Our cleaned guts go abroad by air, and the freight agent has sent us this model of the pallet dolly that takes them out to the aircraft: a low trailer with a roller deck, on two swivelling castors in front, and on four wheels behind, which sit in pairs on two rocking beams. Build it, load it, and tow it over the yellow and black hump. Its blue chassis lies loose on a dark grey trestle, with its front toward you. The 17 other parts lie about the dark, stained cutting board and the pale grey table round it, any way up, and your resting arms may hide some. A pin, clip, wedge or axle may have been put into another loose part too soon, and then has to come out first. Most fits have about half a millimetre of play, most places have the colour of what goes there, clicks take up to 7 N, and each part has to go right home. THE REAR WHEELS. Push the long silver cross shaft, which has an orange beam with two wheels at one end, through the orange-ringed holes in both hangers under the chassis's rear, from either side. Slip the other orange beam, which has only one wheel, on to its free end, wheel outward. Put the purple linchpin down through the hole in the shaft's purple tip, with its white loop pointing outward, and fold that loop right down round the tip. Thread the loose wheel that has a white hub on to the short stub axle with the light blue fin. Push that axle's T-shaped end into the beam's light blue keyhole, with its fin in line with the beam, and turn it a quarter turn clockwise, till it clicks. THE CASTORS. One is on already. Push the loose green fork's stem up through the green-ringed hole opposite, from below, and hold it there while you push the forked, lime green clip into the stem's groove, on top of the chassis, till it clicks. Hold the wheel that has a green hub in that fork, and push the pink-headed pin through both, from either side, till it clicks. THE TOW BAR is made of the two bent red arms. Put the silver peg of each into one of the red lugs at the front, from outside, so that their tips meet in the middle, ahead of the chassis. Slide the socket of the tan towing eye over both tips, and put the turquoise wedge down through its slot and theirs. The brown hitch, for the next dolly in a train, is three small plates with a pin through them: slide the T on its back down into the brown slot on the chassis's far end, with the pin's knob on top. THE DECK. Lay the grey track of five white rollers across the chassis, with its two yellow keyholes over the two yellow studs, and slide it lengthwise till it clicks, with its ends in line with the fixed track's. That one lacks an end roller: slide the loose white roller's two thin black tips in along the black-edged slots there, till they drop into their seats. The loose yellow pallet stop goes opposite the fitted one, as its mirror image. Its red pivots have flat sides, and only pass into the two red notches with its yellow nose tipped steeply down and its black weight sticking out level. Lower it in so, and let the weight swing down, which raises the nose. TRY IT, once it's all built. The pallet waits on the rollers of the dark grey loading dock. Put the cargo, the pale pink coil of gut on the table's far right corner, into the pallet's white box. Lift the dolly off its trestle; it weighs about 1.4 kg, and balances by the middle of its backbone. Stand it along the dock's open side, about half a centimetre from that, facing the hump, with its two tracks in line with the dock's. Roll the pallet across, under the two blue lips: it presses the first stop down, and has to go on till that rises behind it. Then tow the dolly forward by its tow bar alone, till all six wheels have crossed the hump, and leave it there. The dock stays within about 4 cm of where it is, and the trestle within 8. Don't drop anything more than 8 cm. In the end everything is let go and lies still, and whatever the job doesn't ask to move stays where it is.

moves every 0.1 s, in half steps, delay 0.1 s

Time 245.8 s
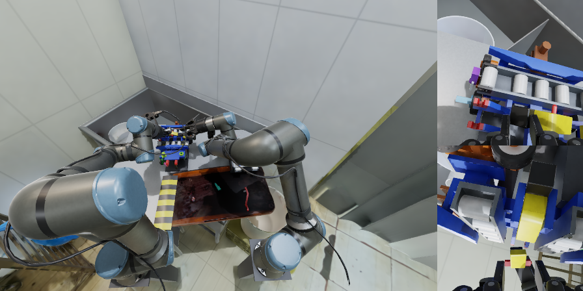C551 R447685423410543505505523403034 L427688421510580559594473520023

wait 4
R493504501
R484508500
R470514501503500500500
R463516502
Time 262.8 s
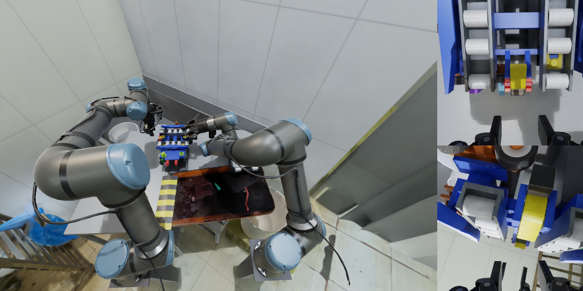C551 R449684423410543506505524403040 L407685422497600502505502400041

L496502437496472498500
L493512411494454499500
L489530381490426500500
L487540369490412500500
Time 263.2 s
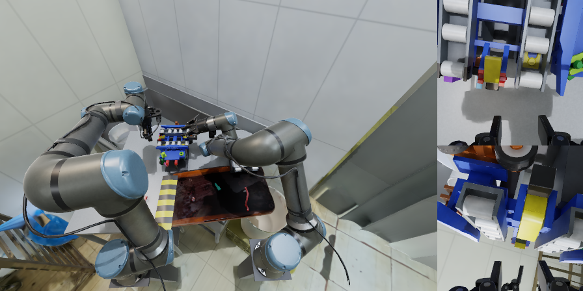C551 R449684423410543506505524403040 L406686407498600497531498405041

L487552362488404502492
L487554362487404503492
L488560366485404504493
L488562366487404506500
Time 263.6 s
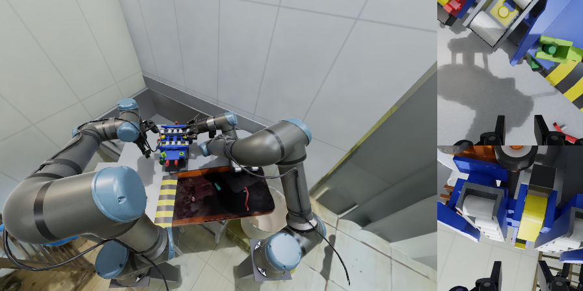C551 R449684423410543506505524403040 L404696381501599488581492441033

L489566368485408507500
L489568371486410508500
L488572374485416510500
L489576375485420510500
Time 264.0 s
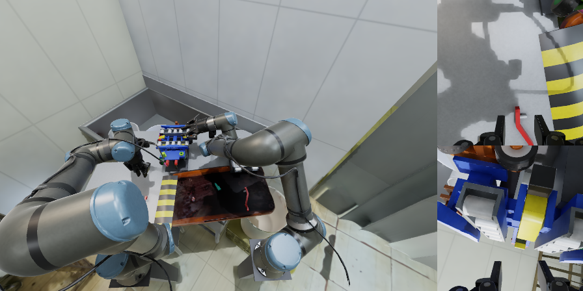C551 R449684423410543506505524403040 L402709357505598481600494496033

L491574389488436507500
L493570405491450508500
L494552438495474504500
L497538461497486503500
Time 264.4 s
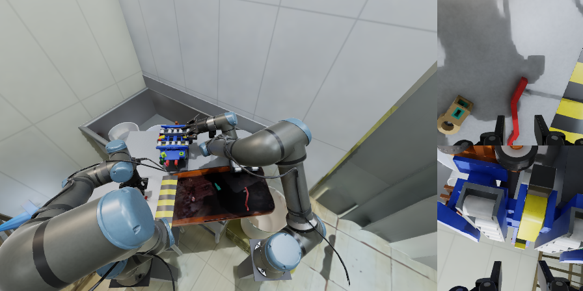C551 R449684423410543506505524403040 L400722339508597476595500530033

L497518487
L501508494
hold
hold
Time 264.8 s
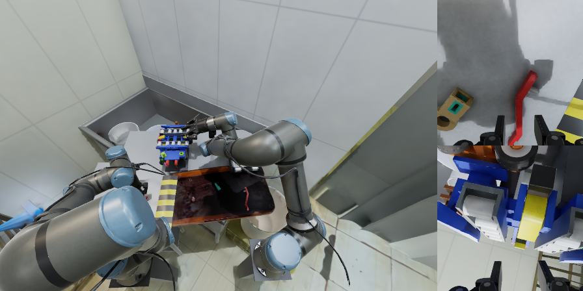C551 R449684423410543506505524403040 L400724337508597476595500531033

L500510497
L502522493
L506540488
L506552485
L506550485
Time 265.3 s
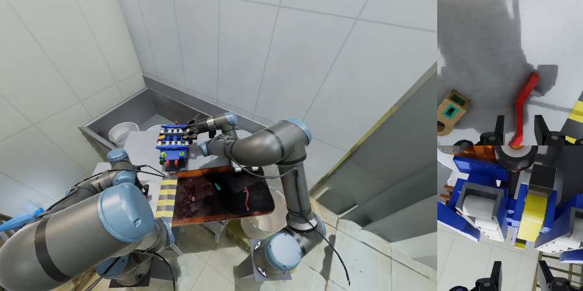C551 R449684423410543506505524403040 L401729336508597476595500531033

L504542489
L502526493
L502518496
L500508497
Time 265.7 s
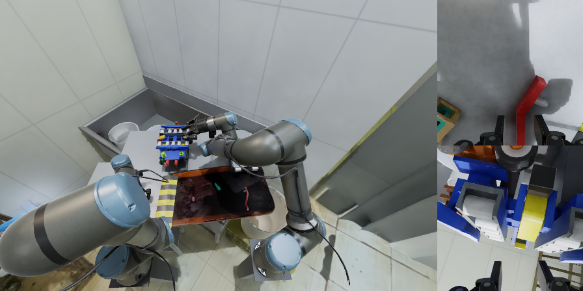C551 R449684423410543506505524403040 L402736334508597476595500531033

L500504500
L500502500499500498467
L500502500499500498467
L500500500499500498468
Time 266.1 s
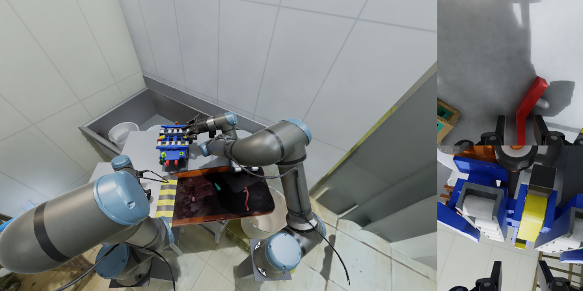C551 R449684423410543506505524403040 L402736334509597476595499531016

L500500500500500500484
L500500500500500500492
L500500500500500500492
L500500500500500500492
hold
L500490500
L500480500
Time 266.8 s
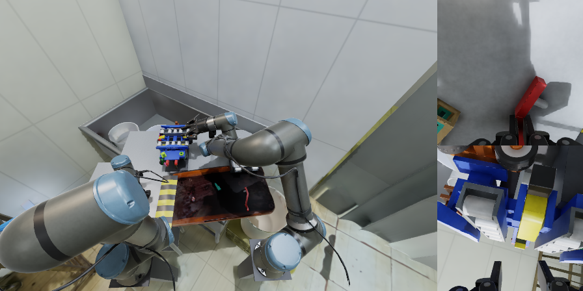C551 R449684423410543506505524403040 L402736334509597476595499531009

L500456500
L500442503
L500446503
L498462501
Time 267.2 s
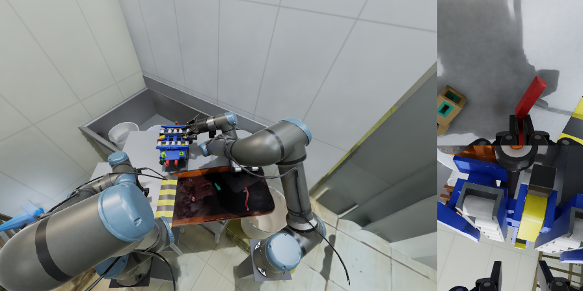C551 R449684423410543506505524403040 L402728334509597476595499531009

L500482500
L500492500
hold
hold
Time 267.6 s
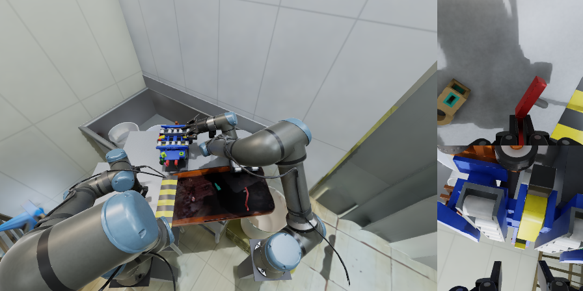C551 R449684423410543506505524403040 L402725334509597476595499531009

L503490507
L505478516
L518456542503494500492
L529442559503492500492
L546428586506486501492
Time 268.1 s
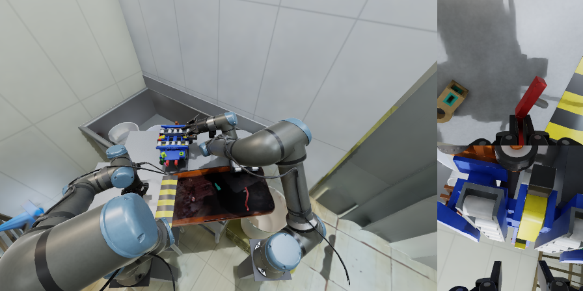C551 R449684423410543506505524403040 L404720338509597477594499533009

L555426600504484502492
L562430612506480501492
L564436615504480499492
L561454605504482499492
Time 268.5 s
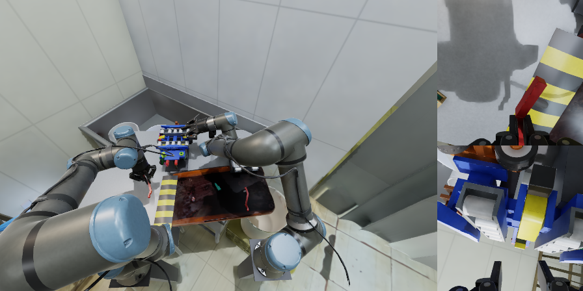C551 R449684423410543506505524403040 L415705359511598482590498544009

L558466595502484499492
L541490564500490500492
L528502544
L511508517
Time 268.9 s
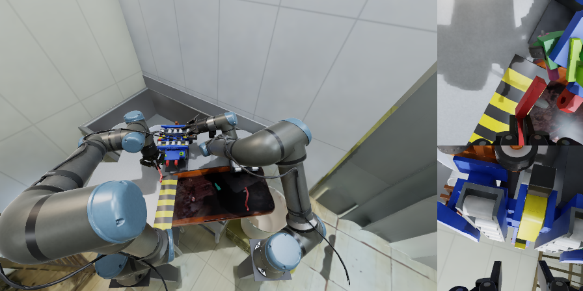C551 R449684423410543506505524403040 L423702373513598483586498551009

L505502509
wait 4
L507508499
L512514498
L514516499
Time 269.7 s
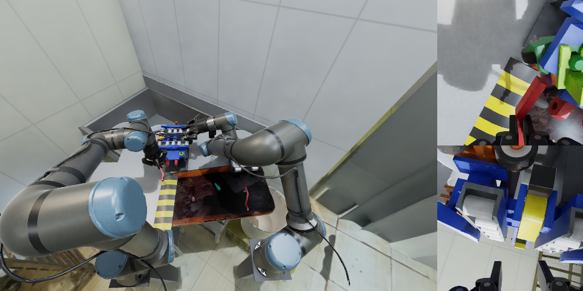C551 R449684423410543506505524403040 L424703374512598483586498551009

L512514498
L509508498
L509506498
L509502498
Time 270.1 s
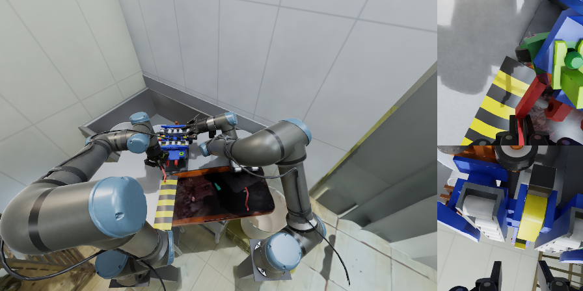C551 R449684423410543506505524403040 L426704374512598483586498551009

L512502498
L510502500
L507502499
hold
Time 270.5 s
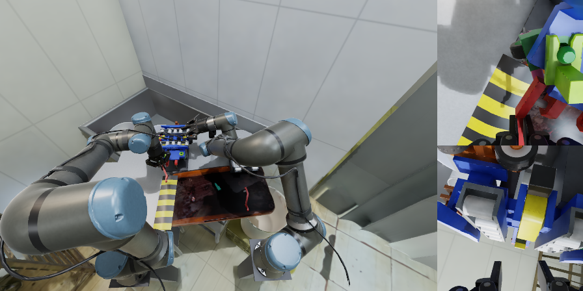C551 R449684423410543506505524403040 L428705374513598483586498551009

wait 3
L507500499
L513500500
L516500500
L513500500
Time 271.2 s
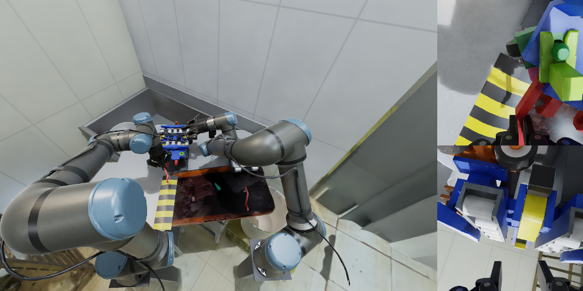C551 R449684423410543506505524403040 L430705374512598483586498551009

L508500501
L508500501
L504500502
hold
